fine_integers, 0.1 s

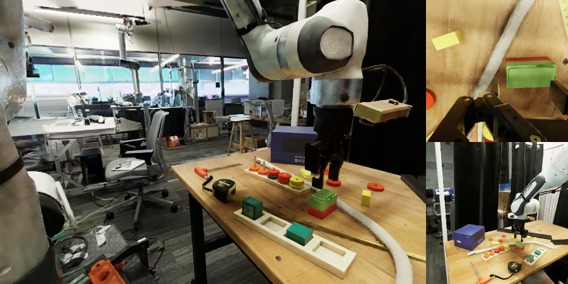R 532 -139 68, 1 0 -100, -99 11 -1, 59. Camera 61 -307 261, 64 74 -21, 75 -66 -3
53238,-13909,6811,-20832,23357,-117,5894

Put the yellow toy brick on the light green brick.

56551,-11275,9187,-18532,25445,76,4824
